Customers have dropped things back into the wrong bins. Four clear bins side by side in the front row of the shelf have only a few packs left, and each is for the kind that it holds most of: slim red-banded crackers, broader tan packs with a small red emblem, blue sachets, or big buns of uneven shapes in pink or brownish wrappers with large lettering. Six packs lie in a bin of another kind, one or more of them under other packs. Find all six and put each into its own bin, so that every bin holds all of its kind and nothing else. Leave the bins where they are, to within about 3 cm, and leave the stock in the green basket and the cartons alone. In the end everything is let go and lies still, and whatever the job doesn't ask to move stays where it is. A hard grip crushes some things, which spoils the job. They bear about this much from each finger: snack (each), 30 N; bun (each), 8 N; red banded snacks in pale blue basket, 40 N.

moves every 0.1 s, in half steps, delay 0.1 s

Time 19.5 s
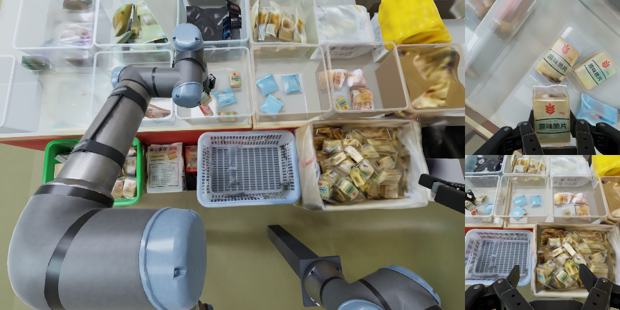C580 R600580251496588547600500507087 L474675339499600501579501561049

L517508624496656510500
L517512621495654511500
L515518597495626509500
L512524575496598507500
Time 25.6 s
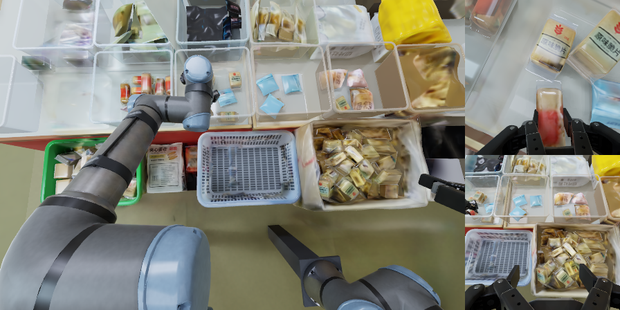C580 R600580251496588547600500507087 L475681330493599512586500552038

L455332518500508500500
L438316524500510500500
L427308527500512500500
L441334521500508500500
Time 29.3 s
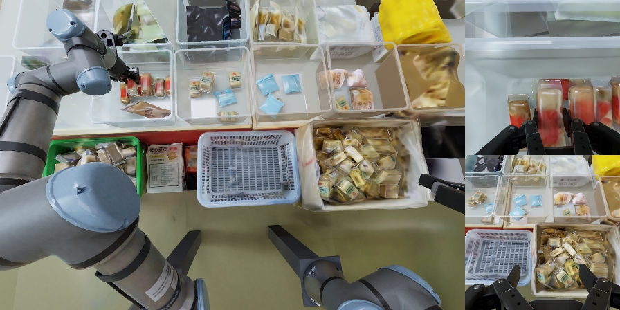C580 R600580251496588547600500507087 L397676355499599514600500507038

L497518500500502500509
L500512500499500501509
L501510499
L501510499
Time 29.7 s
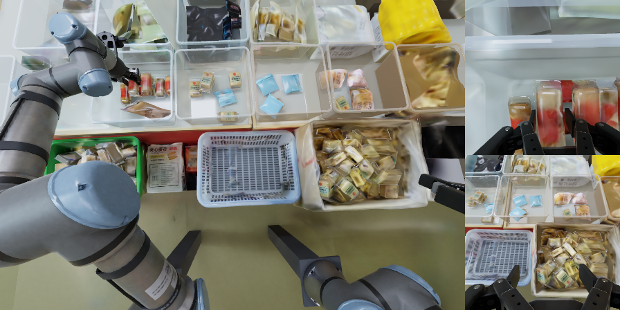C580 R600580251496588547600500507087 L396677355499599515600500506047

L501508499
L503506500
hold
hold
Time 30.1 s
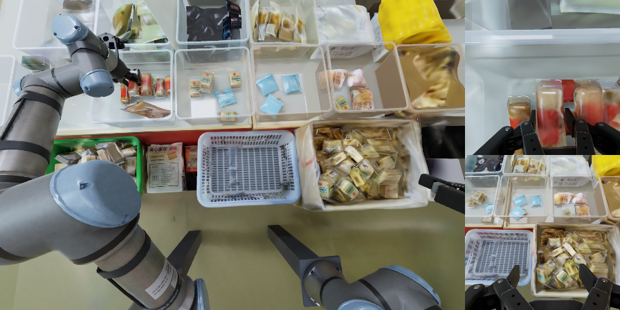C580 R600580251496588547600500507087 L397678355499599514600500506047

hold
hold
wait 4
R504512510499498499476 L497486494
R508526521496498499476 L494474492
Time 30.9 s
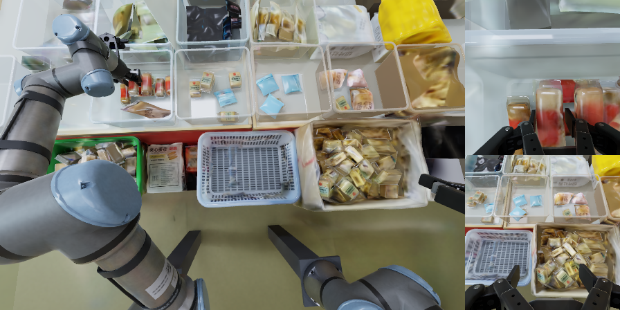C580 R600580251496588547600500507087 L397679355499599514600500506047

R520562549491494497476 L482436466499500499500
R529594577489492495490 L468402444
R544626614481488493485 L447362402493500499500
R556648644477484492500 L428332370493500499500
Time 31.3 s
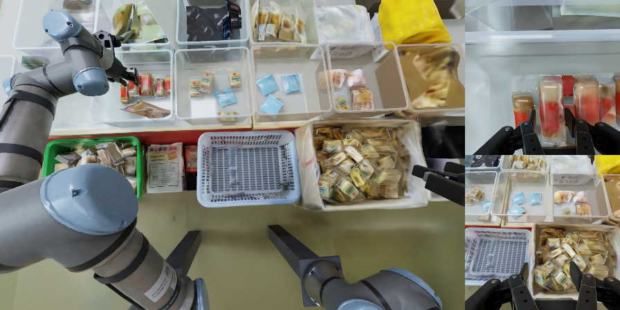C580 R602587258497590543600499510063 L394671351499599513600500506047

R566662668473482491500 L411312338490500499500
R574670684471480489500 L401300317489500500500
R577672692470480491500 L395294303487500499500
R581674696470478491500 L390292296487500499500
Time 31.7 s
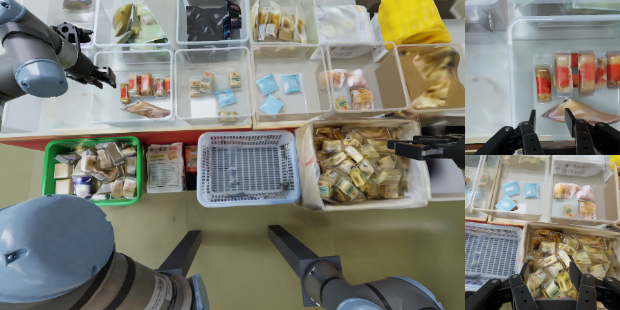C580 R610606278498595532598496517063 L384648332500600509600500506047

R580676698469478492500 L390308293487500499500
R581676699470478494500 L392322292487500499500
R581676699469478495500 L399366307489500500500
R581676699469478495500 L408404324490500499500
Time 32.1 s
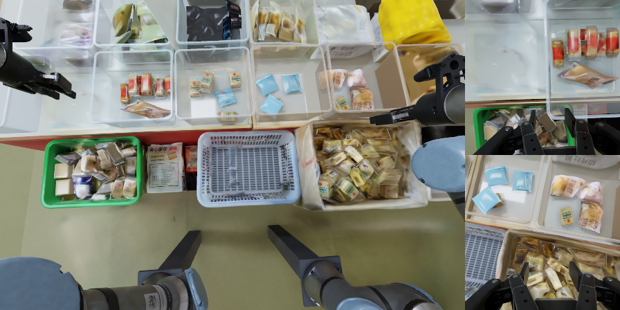C580 R619627302499598520596496527063 L370625308500600504600500506047

R578678693469478495500 L429442360492500500500
R575678685470478496500 L445468392494500500500
R565672661473480496500 L464484430
R556666636477484498500 L479492458
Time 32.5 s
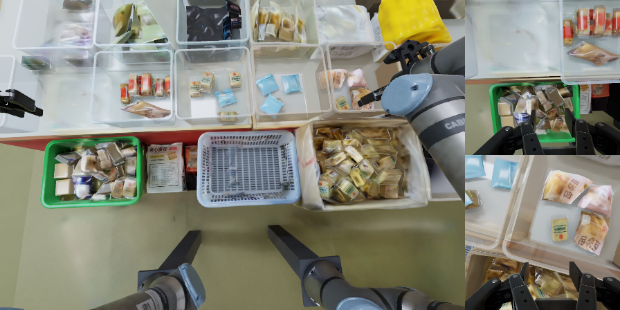C580 R628647325499600507593498536063 L362618292500600501600500506047

R541644597483488498500 L490496476
R528626566489492497500 L495498487
R518596539493494499500 L497500494
R510572521
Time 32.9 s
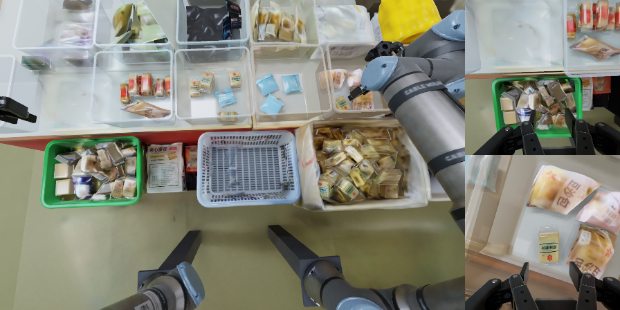C580 R632664336500600500591500540063 L360618289500600500600500506047

R506546511
R503528506
R503514503
R501508501
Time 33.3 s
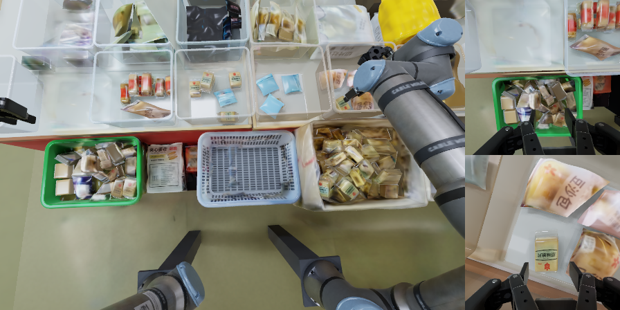C580 R633669338500600500591500541063 L360618289500600500600500506047

R501504501
hold
hold
hold
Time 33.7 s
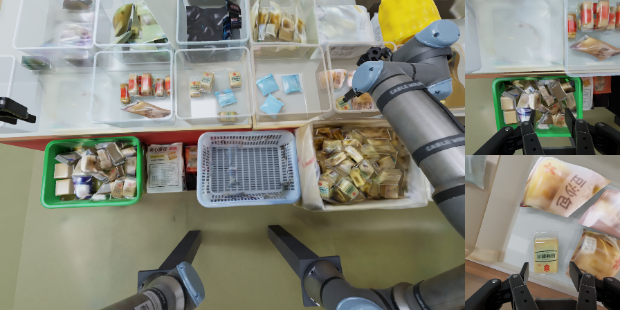C580 R633670338500600500591500541063 L360618289500600500600500506047

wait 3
R498508496
R497518494
R497540494
R497562494
R496578496
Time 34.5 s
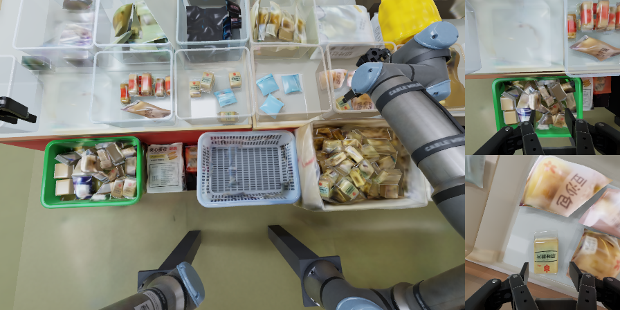C580 R633672338500600500591500541063 L360618289500600500600500506047

R497588497
R497582497
R499574499
R499558499
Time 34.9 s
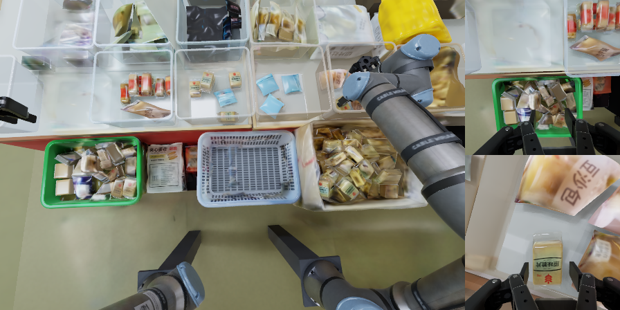C580 R633682337500600500591500541063 L360618289500600500600500506047

R499546499
R499530499500502500485
R499520499500500500485
R499500499500500500485
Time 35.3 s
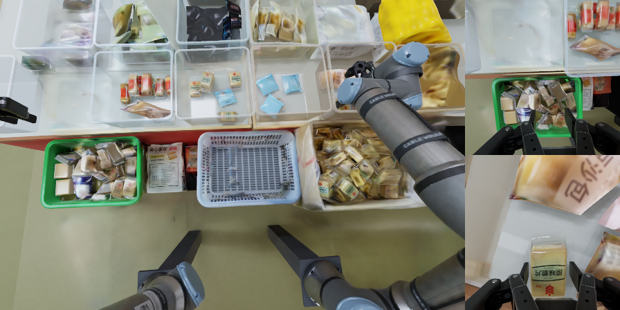C580 R633686337500600500591500541063 L360618289500600500600500506047

R499482499
R499442499500500500494
R499404499
R493360502
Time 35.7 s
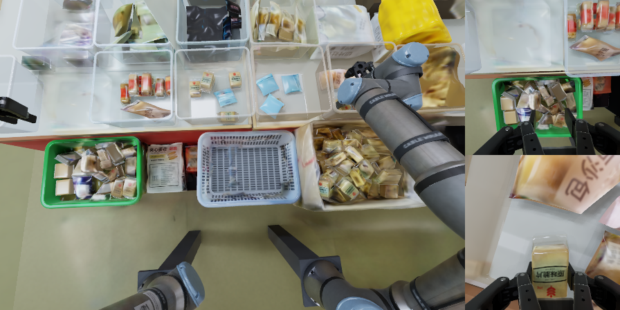C580 R633683337500600499591500541049 L360618289500600500600500506047

R489330500
R460312498
R433302497
R401326494
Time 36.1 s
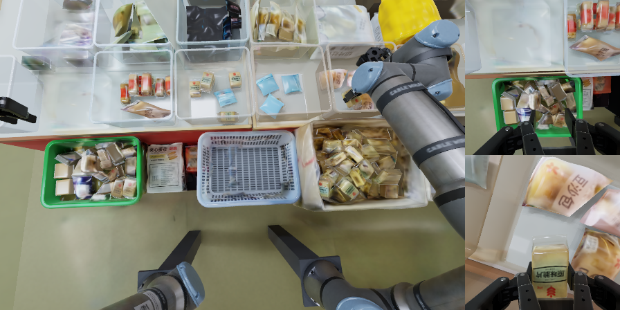C580 R631664337500600500591500541049 L360618289500600500600500506047

R377354493500500503500
R385398493
R401436494
R431464495
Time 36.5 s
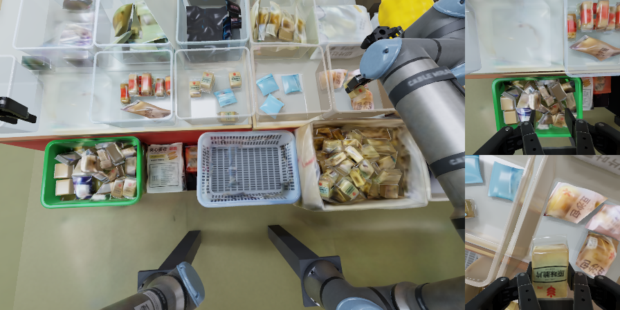C580 R617648336500600499591501541049 L360618289500600500600500506047

R456482497
R476490499
R487496499
R493498499
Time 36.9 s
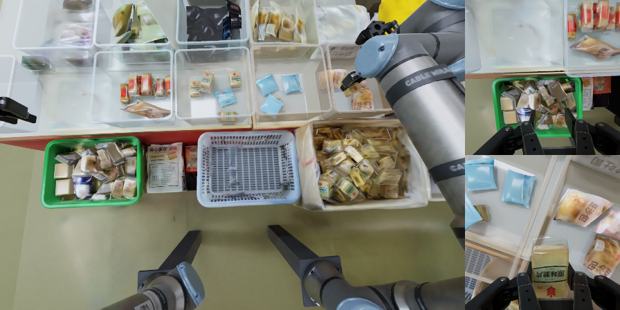C580 R612645336499600500591501541049 L360618289500600500600500506047

R496498499
hold
hold
hold
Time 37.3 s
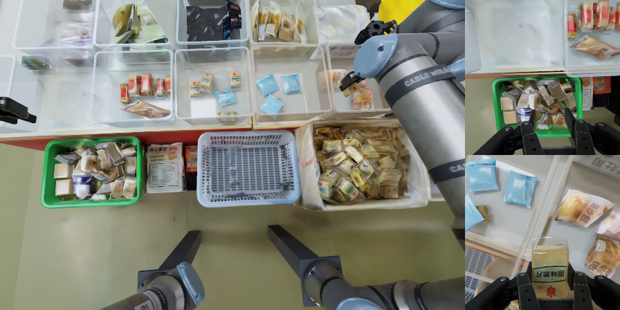C580 R612645336499600500591501541049 L360618289500600500600500506047

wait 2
R490500499
R479500499
R443500499
R412500496
R367500495499502501500
R333500493
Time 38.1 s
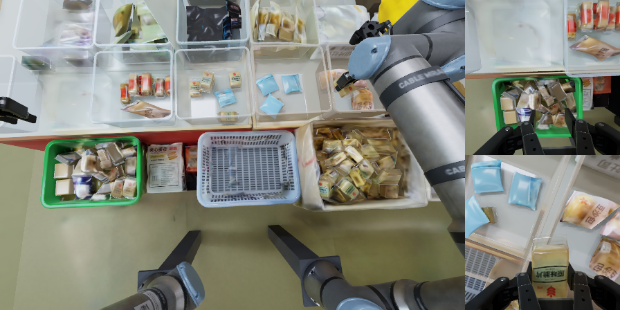C580 R604645336499600499591501541049 L360618289500600500600500506047

R305500491
R289500489
R282500488500500503500
R278500487
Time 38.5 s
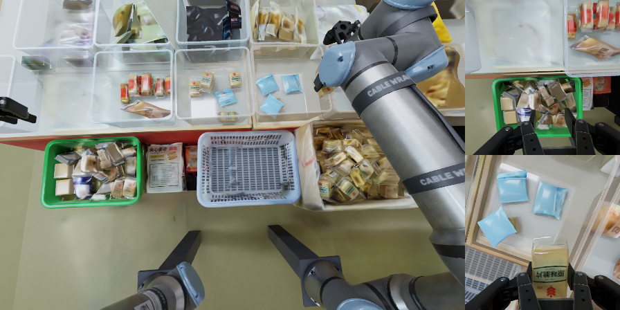C580 R581645335498600499591502540049 L360618289500600500600500506047

R275500487499500504500
R273500488
R273502488
R272504487
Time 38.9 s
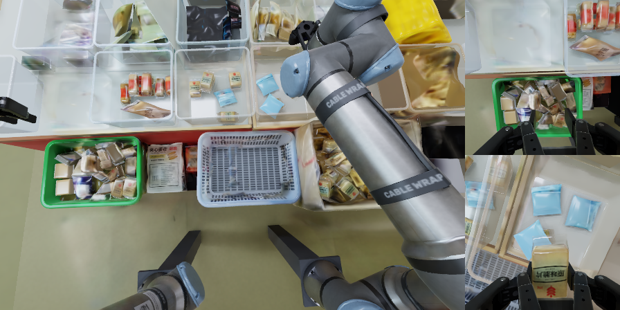C580 R554645333497600499591503541049 L360618289500600500600500506047

R272504487499502501500
R272504487
R272506487497502503500
R272510487
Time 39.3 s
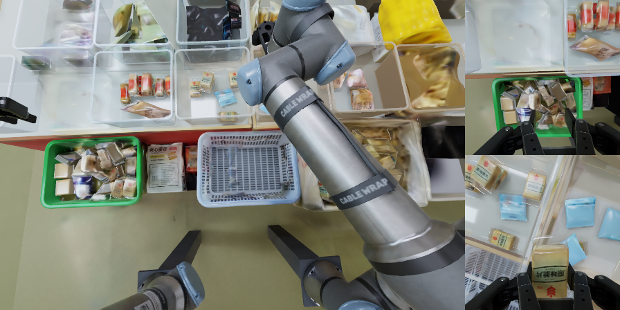C580 R527645332496600498592504540049 L360618289500600500600500506047

R273536486
R273562486
R280602487499500501500
R289632487
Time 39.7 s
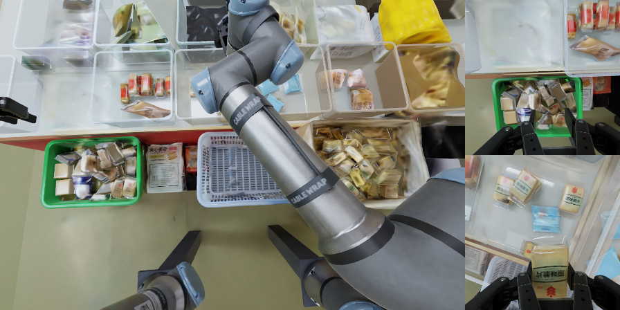C580 R500649331495600497592505540049 L360618289500600500600500506047

R317654489500500503500
R344664490
R388660493
R425650495
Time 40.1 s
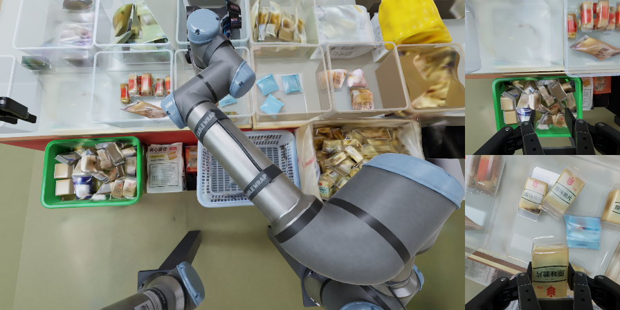C580 R479667329494600497592506540049 L360618289500600500600500506047

R456630497
R476610499
R489586497
R496566499
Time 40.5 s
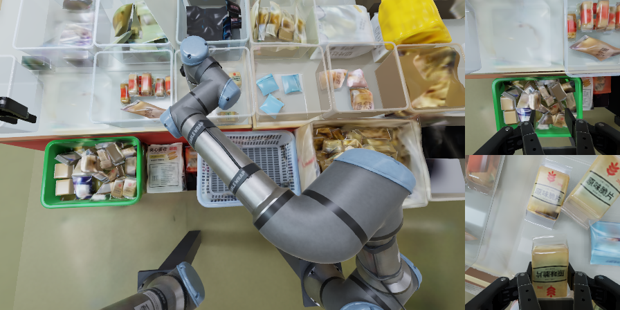C580 R474681329494600498592507540049 L360618289500600500600500506047

R499544499497500500508
R499528499497500500508
R499518499499500501508
R500510500500500500508
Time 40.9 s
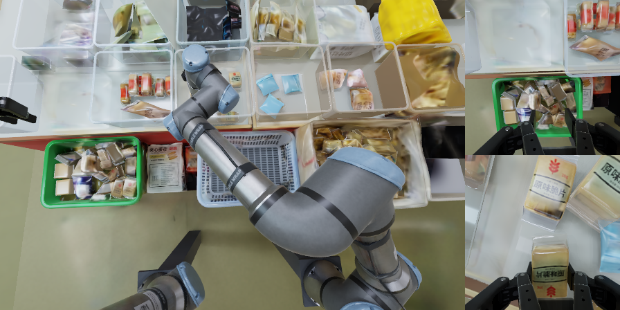C580 R474686329494600497592507540053 L360618289500600500600500506047

R500508500
R500508500
R500506500
R500504500
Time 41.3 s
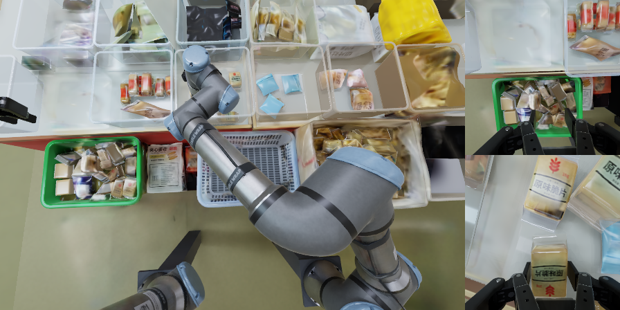C580 R473686329494600497592507540057 L360618289500600500600500506047

hold
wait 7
R500486500
R500472500
R504436504500494500500
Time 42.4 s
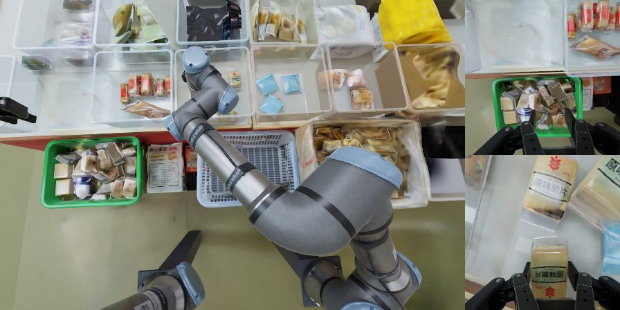C580 R474687329494600497592507540057 L360618289500600500600500506047

R509400508501486501500
R523392519503458500500
R540394530506432500500
R562422545507394498530
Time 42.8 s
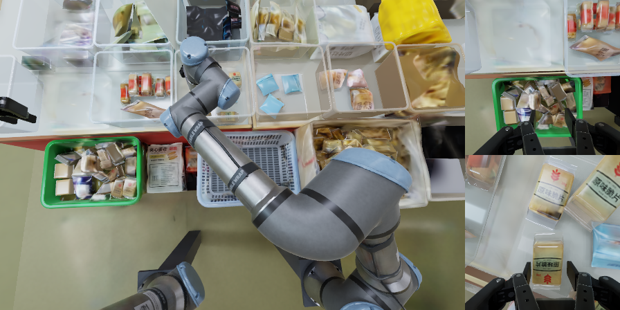C580 R475676330494600497587506549057 L360618289500600500600500506047

R579446559510362498530
R595468568510338496530
R602482575510324496530
R601490574507328496521
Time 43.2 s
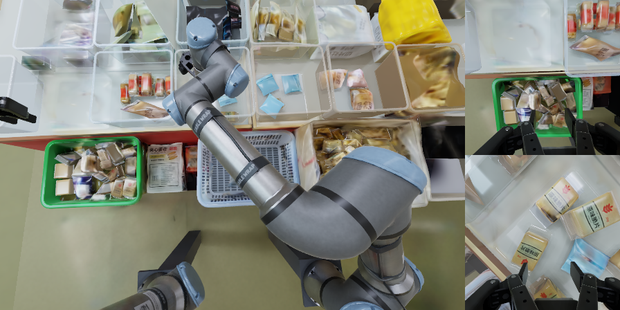C580 R484670337497600498549503587080 L360618289500600500600500506047

R598498571506334494507
R582500559504360496500
R568500548504386496500
R546502533503422497500
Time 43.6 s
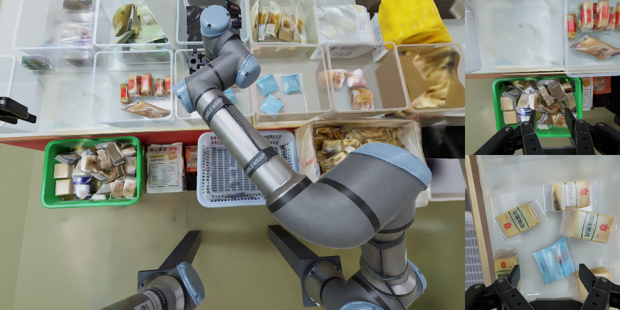C580 R494669344499600499489501599087 L360618289500600500600500506047

R529502519501454499500
R516502510501476499500
R509502505500488500500
R506502503
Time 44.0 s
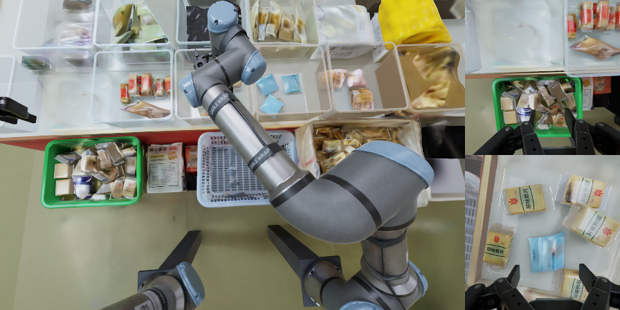C580 R497670346500600500470500596087 L360618289500600500600500506047

R503502503
hold
hold
hold
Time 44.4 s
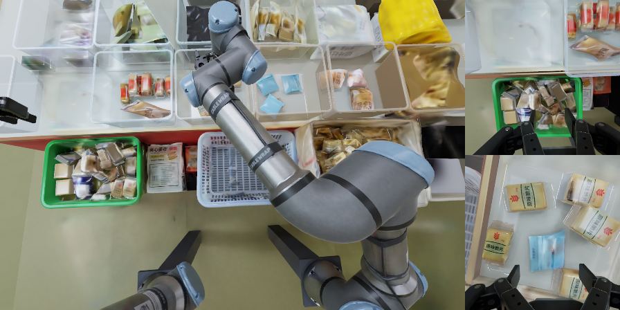C580 R498670347500600500469500595087 L360618289500600500600500506047

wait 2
R500508500
R501516499497500497500
R501538499
R501558499
R501576499
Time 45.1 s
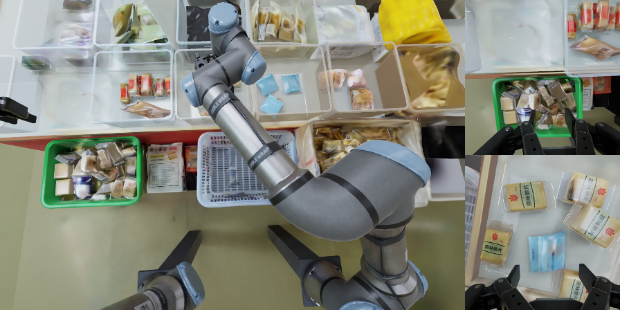C580 R498673346501600499469501595087 L360618289500600500600500506047

R500588500
R501592499
R501590499
R501580499
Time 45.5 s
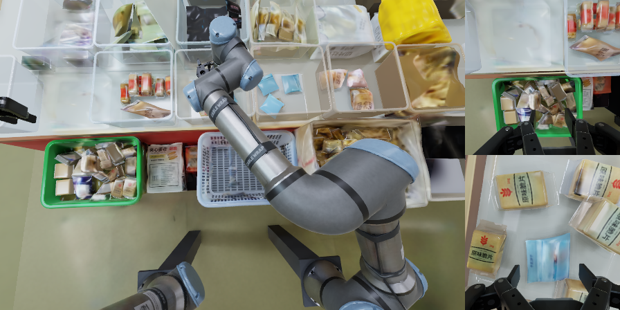C580 R498683347501600498469502595087 L360618289500600500600500506047

R501570499
R501554499
R500540500
R500526500
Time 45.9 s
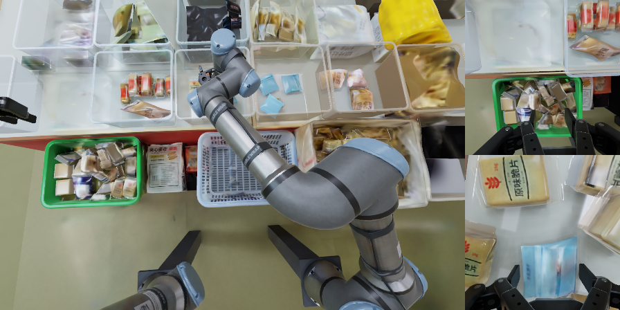C580 R498690346501600498469502595087 L360618289500600500600500506047

R500516500
R501512499
R503512497
R500500500
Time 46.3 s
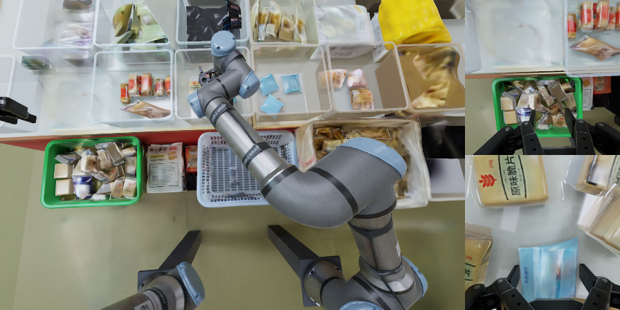C580 R497691347500600499469501595087 L360618289500600500600500506047

R500500500500500500500
hold
hold
hold
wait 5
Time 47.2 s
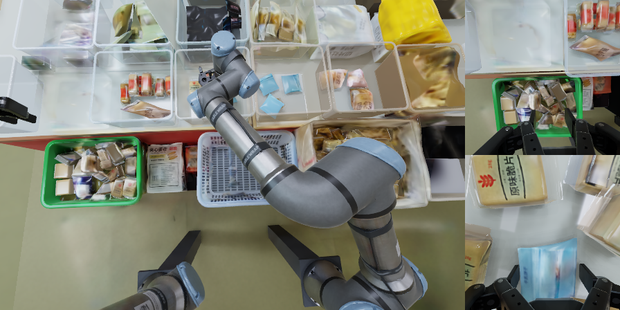C580 R497691347500600499469500595087 L360618289500600500600500506047

R501504499
R501506499
R501506499
R501506499
R501506499
R503506497
R503506497
R503504497
R503504497
R503504497
R503504497
R503504497
R503504497
R503504497
R503504497
R503504497
R503504497
R503498494
R505490491496498499500
R505490491
R504490493
R504492496499500499487
R501492499500500500487
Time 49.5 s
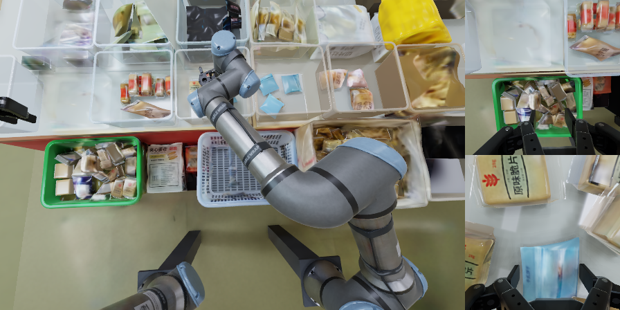C580 R498691346501600498469502595087 L360618289500600500600500506047

R500494500500500500488
R500494500
R501498499499500499495
R501498499
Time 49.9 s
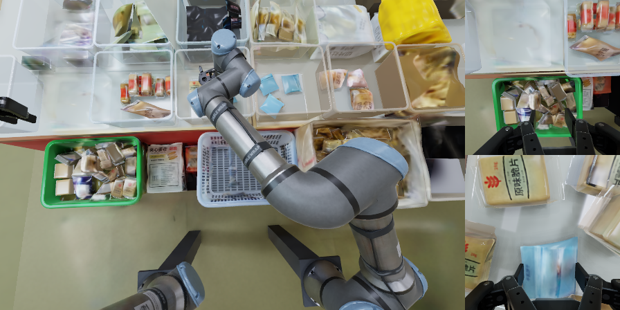C580 R498690346500600498469502595075 L360618289500600500600500506047

hold
hold
hold
hold
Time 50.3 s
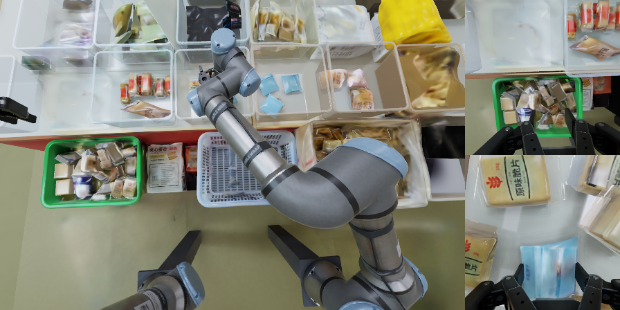C580 R498689346501600498469503595075 L360618289500600500600500506047

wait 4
R497496494
R493492490
R493480490
R493470490
R494438494
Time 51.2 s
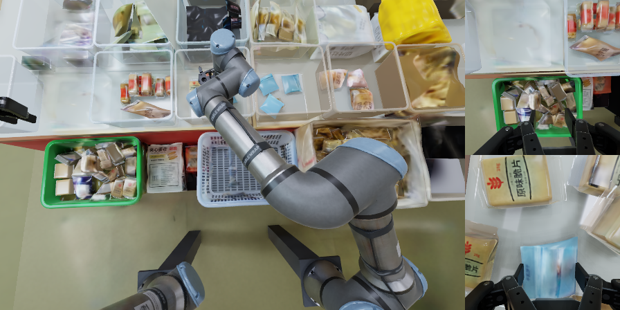C580 R498689346501600497469503595075 L360618289500600500600500506047

R497410497
R499372499
R500342500
R520322500501502501500
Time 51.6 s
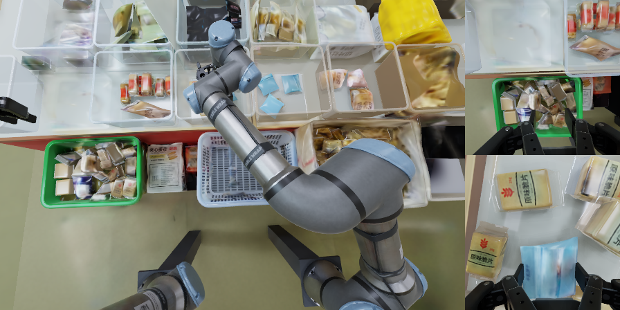C580 R497680345501600497469503595075 L360618289500600500600500506047

R540310499
R569320500501506501500
R592332502501508501500
R588372501501508501500
